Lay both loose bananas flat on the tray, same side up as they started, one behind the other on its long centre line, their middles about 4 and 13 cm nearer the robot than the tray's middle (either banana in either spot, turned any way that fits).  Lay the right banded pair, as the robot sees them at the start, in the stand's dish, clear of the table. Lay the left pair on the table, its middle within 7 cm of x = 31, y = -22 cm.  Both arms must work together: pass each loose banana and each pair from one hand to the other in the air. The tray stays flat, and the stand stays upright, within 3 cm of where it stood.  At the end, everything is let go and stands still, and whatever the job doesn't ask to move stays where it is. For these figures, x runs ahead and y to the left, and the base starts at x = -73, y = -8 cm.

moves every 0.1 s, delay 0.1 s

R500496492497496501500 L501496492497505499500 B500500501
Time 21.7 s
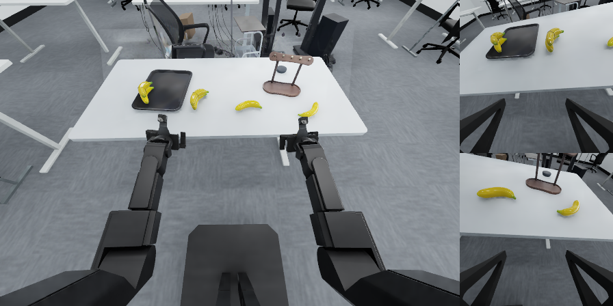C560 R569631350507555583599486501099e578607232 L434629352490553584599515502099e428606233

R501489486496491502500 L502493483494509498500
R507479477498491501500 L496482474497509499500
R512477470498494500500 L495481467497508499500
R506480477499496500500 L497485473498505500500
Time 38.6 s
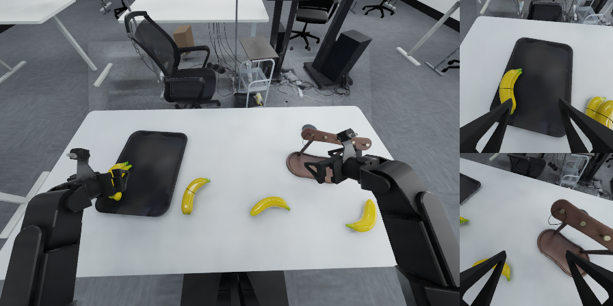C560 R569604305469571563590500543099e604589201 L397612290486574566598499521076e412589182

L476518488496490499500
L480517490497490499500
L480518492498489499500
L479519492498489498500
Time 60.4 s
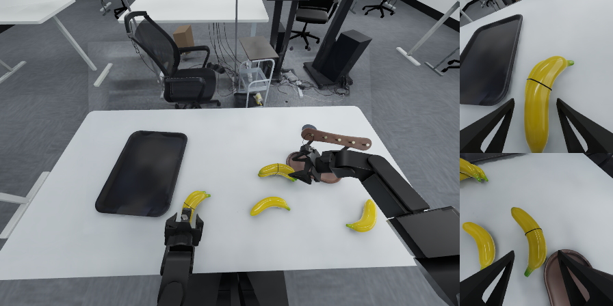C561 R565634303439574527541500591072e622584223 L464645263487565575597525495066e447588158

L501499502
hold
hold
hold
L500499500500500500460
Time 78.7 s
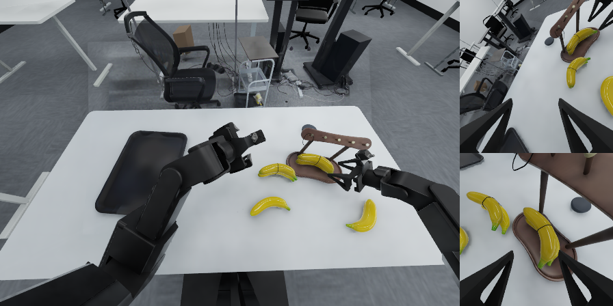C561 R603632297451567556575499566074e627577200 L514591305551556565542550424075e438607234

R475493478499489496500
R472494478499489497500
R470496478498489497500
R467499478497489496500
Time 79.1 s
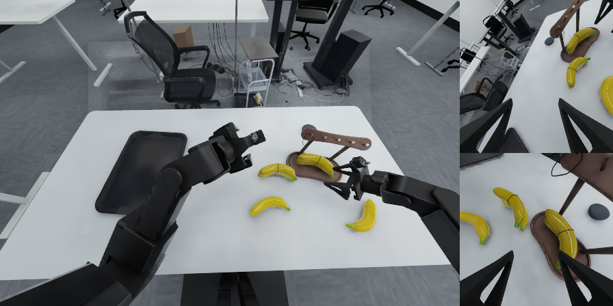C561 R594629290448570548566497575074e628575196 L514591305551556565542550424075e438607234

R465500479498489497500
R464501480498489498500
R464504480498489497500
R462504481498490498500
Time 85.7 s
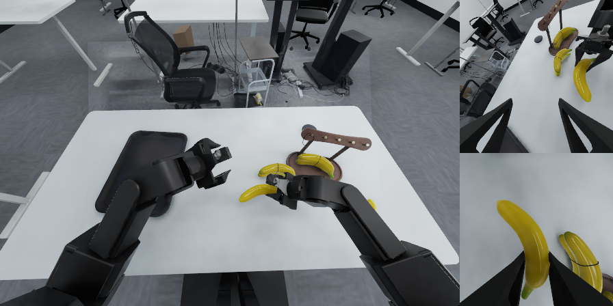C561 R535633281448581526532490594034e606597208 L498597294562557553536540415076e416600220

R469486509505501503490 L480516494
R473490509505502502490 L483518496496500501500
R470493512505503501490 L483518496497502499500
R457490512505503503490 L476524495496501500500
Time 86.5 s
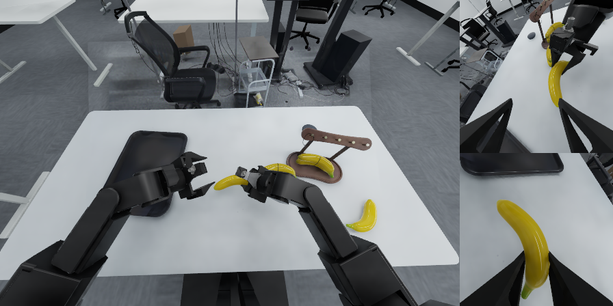C561 R514630289450577540540480589034e586606211 L487607289567557547532535412076e404592211

R476497506502502502490 L485518499496500501500
R488500504 L491512501
R489500503502501501490 L493512501498500501500
R491500505503503501490 L495512502498501500500
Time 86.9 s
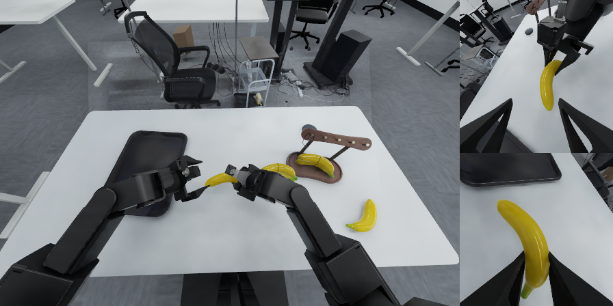C561 R508629291450575544542477588034e580608212 L484610288568558544530532410076e401590210

R489500502502503501490 L493513502
R488500500502502501490 L493512502497500500500
R489501499502502501490 L495511501
R490502500 L494512502498501500500
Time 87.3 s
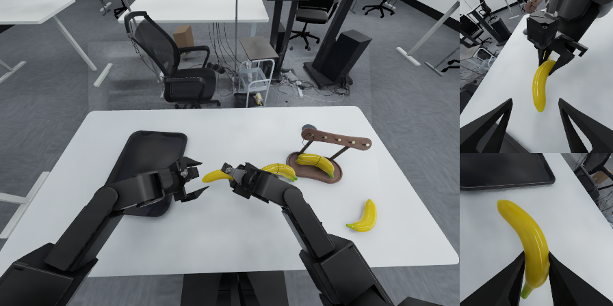C561 R505628294452572550546472584034e577608213 L483613288569558542530530409076e400589210

R490502498501502501490 L496511502
R493502498 L494510503
R495502495 L497506502
R497503494 L498504502
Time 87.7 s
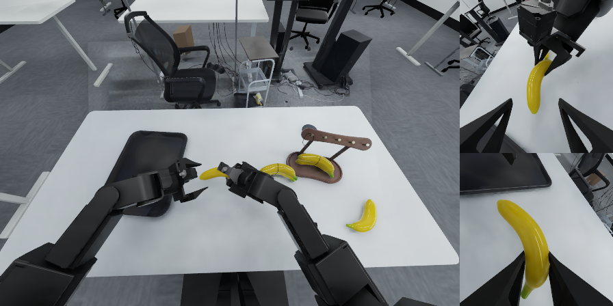C561 R503628295453571552547471583034e575609212 L482615288570558541529529409076e400589210

R498503495 L498504502
R498503495 L498504502
R498503495 L497503502
R498502496 L498503502
R499501498 L499502501
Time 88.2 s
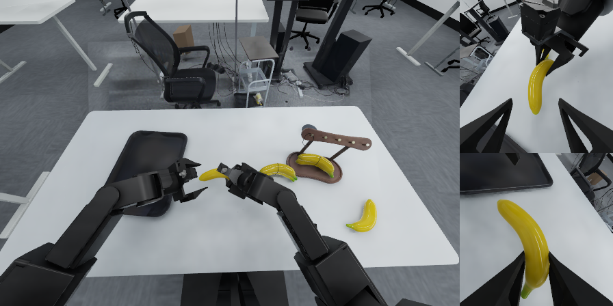C561 R503629294452571551548472583034e575609212 L481616288570559541529529409076e400589210

hold
hold
hold
L506509506499501499500
L512519511500501498500
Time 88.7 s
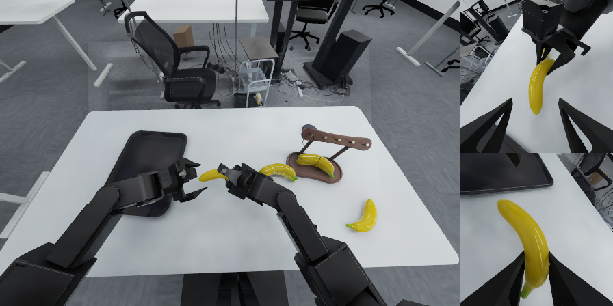C561 R503629294452571551548472583034e575609212 L481617288570559540528529409076e401590211

L515524515
L519523511499500497500
L515519510
L511515509
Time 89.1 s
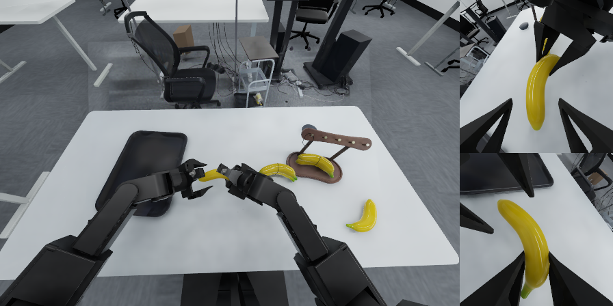C561 R503629294452571551548472583034e575609211 L486626293571558540528529408076e405593214

L508507506499499498491
L506501503499500498491
L505498501500500498495
L505497502
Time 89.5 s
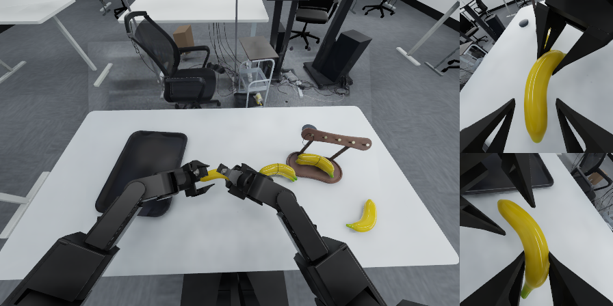C561 R503629294452571551548472583034e575609211 L487629295570559540528529408067e406594216

L505498501
L505498500
L505498500500500499492
L503498500500500499492
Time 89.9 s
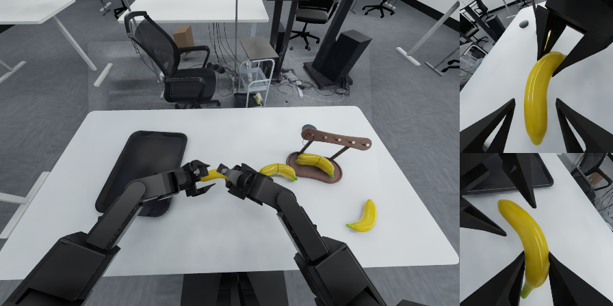C561 R503629294452571551548472583034e575609211 L488629294571558540528528408061e407595216

L502498501
hold
hold
hold
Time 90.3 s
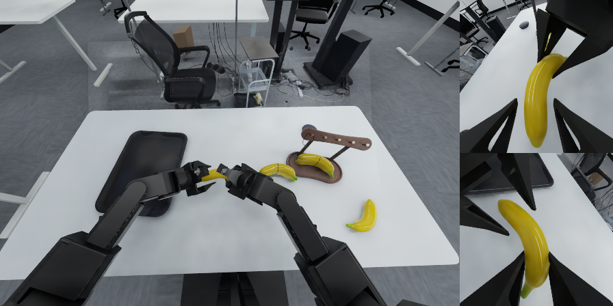C561 R503629294452571551548472583034e575609211 L488628295571558540529528408059e407595216

L500500500500500500460
L500500500500500500460
L500500500500500500460
L500500500501500500471
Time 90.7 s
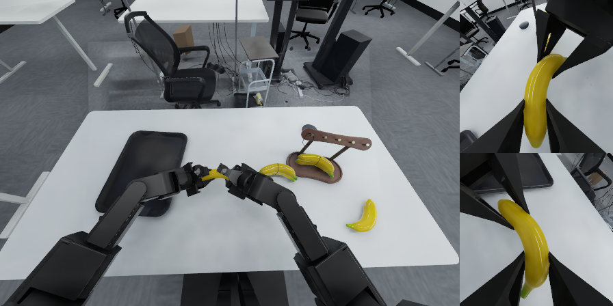C561 R502629294452571551548472583034e575609211 L488628295571558540528528408030e407595216

L500500500500500500471
L500500500500500500471
R500500500500500500540
R500500500500500500540
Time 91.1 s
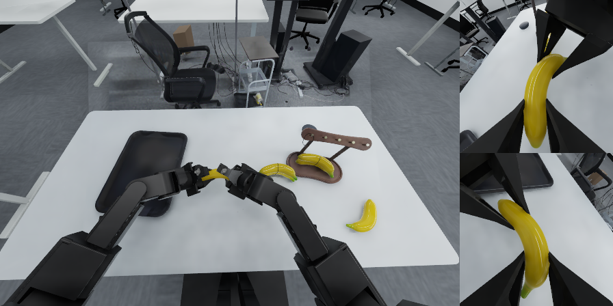C561 R503629294452571551548472583038e575609211 L488628295571558540529528408030e407595216

R500500500500500500537
R500500500500500500517
hold
hold
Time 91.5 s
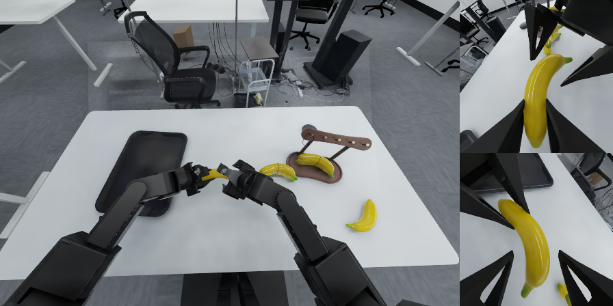C561 R503629294452571551548472583074e575609211 L488628295571557540529528408030e407595216

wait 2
R504488494
R508477487
R510464484
R513461486
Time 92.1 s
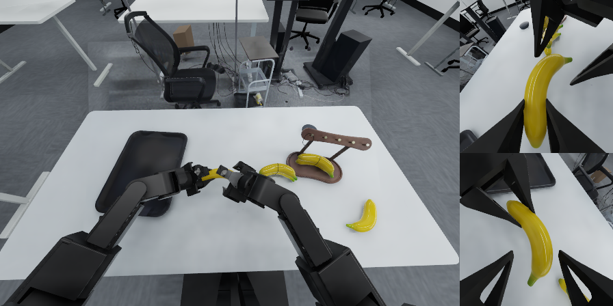C561 R503623289452573549547475584074e575609209 L488628295571557540529528408030e407595216

R513471492503500501500
R513482496502508501500 L494500499498500500490
R514490497500516501500 L487500498496499500490
R515491491499519504500 L477501499496498502490
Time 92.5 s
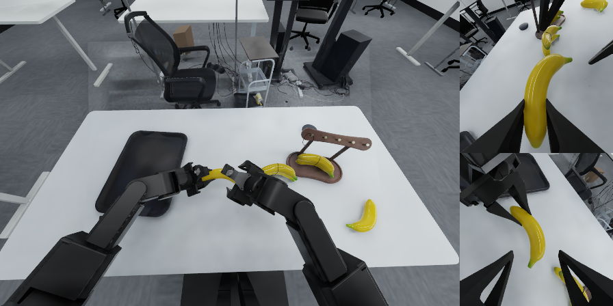C561 R509617286458572554556474578074e574608202 L489628293573557538528525407030e406594216

R516489491500519505500 L467502500497498503490
R527492491500519503500 L461503498497498503490
R530493490500519504500 L458505496496498502490
R534495490500519503500 L455507494495498502490
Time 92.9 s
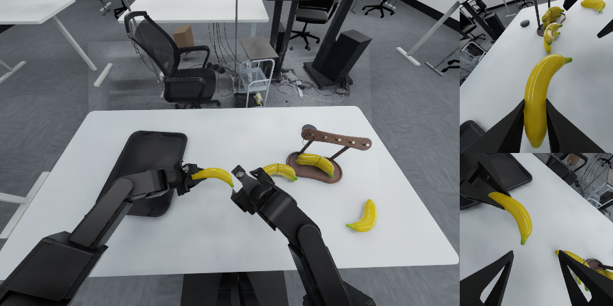C561 R517615282469571563577479561074e569605187 L478626294572559537529522407030e400589215

R536497489499519503500 L453508495495498503490
R525496494500512501500e506492483 L466506497497498503490
R526497493501511501500e510492485 L469506496497498502490
R531498492501512501500 L468504494497499501490
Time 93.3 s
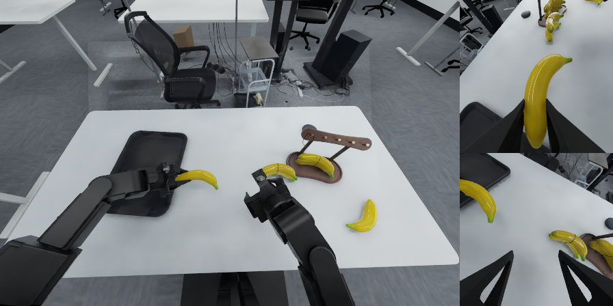C561 R527615279480571568589484543074e568601176 L466627293572560535530519406030e393582213

R530501489499511500500 L466506494497498503490
R533501490499512500500 L464505496497497503490
R536499492501513501500 L468504495497498501490
R534500491500512501500e510487482 L466505495497499502490
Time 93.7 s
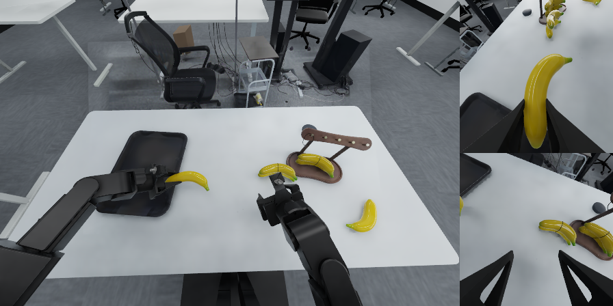C561 R539616274491571569595486527074e569597168 L456628291571562534530517406030e388577212

R534502490499512501500e511488484 L464506496497498503490
R537501492501512501500 L465505496497498502490
R539502489500512500500 L465506494497499502490
R538503489499512500500 L464506495497498503490
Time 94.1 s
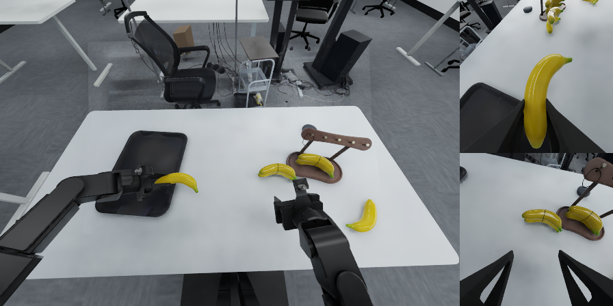C561 R552619270501573569599490510074e571592162 L446628290571562533530515406030e384572211

R539502491500512500500 L464506496497498503490
R540502491500512500500 L465506495497498502490
R540504490499512500500 L463506496497498503490
R540505490499513500500 L463506495496498503490
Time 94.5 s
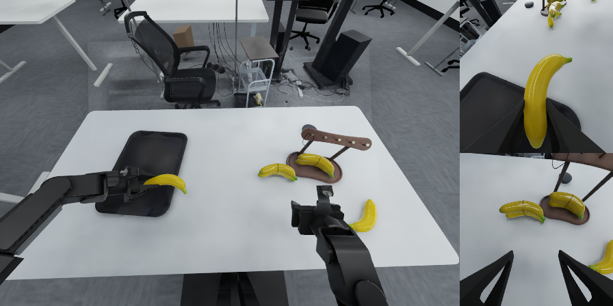C561 R568620265512573567599493489074e571587156 L434630289571564531531512406030e380566211

R540506490499513500500 L464506495497498503490
R539509489498512500500 L464507496497498503490
R540510489499512500500 L464506494496498502490
R539509490499512500500 L464507495497499503490
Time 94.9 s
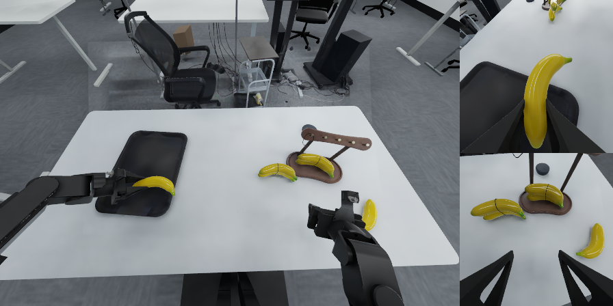C561 R580623262521574564596496474074e571585154 L425631288570565530532509406030e378562212

R540510489498513500500 L464507496497499503490
R539509491498513501500 L465508496496498502490
R537508492498512500500 L467507498497498503490
R537508494499513500500 L466507498497498503490
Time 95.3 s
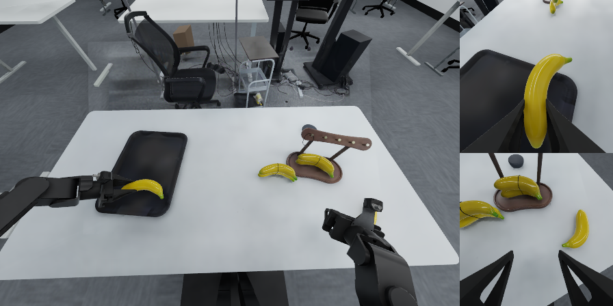C561 R593627256530577556590496456074e571584153 L414634286569566529533506406030e376558214

R538509494500514501500 L466508497496499502490
R532507498500512501500 L469508498497499503490
R532508498499513501500 L471511499497498503490
R534509498500516502500 L472515497496498502490
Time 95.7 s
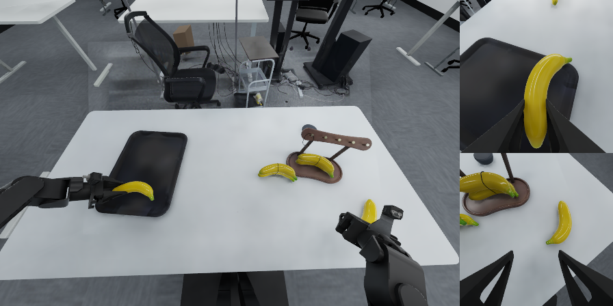C561 R605631252538579548580498441074e571585154 L405637285569568526533503406030e375556217

R527506500501512501500 L478512499496498502490
R523507500500512501500 L486514499497498502490
R523508498500514502500 L493516499
R521507502501512501500e502512515 L496516499498498500490
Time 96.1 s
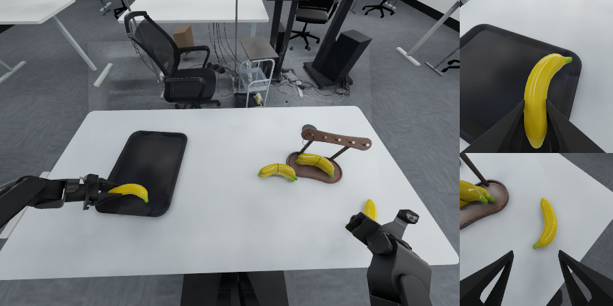C561 R616634250545580539568498426074e570589158 L398643285567570525534501406030e375557221

R516507502500511502500e503510514 L498515499
R514507502500510502500 L496512500
R515504506501509500500 L497510500
R513503504501508500500 L498509500
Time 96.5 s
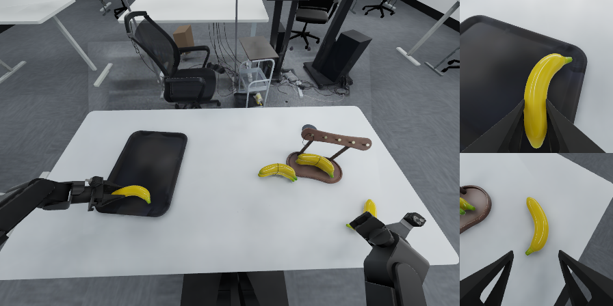C561 R621637249548582531555499417074e570593163 L398648285567570524535499406030e377560223

R508501503501505500500 L498506500
R507502503500506501500 L498506500
R507504503500508501500 L497506500
R508504506501509500500 L498507500
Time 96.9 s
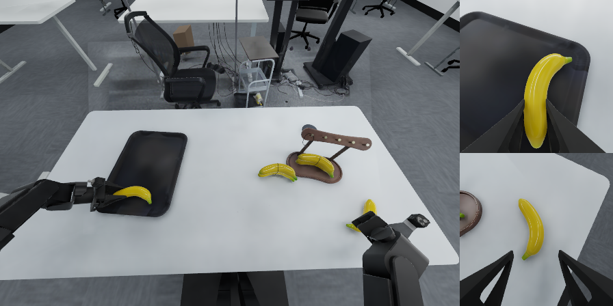C561 R623639248549583527549499413074e569595166 L398649285567570524535499406030e378561224

R506505504501510501500 L499507500
R504503504501507501500e503506511 L498505500
R503500505e506503506 L498503500
R501499506 L498502500
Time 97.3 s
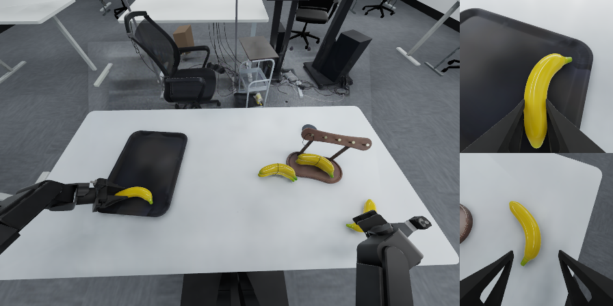C561 R624641247551583521539500408074e568598170 L398651285567570524535499406030e378562224

R502499506 L498501500
R502499505 L498501500
R501499505
R501499504
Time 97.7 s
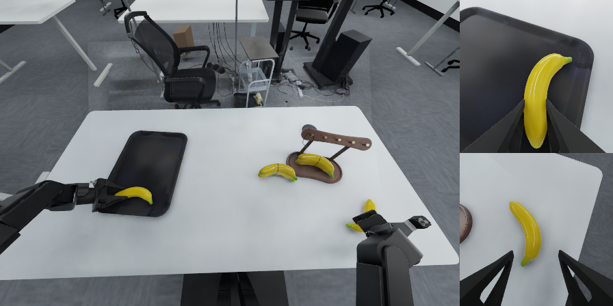C561 R624640248551583522540499408074e568598170 L398651285567570524535499406030e378562225

R500499504
R500499502
hold
hold
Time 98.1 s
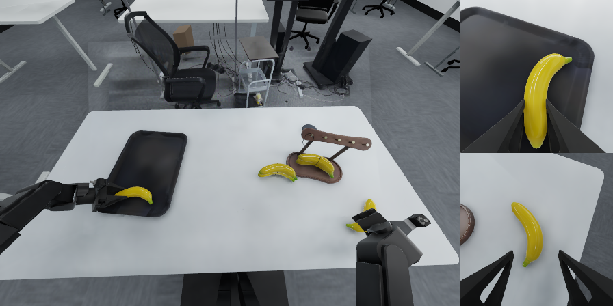C561 R624640249551583522540500408074e569598170 L398651285567570524535499406030e378562225

hold
L500500500500500500535
L500500500500500500535
L500500500500500500530
L500500500500500500510
hold
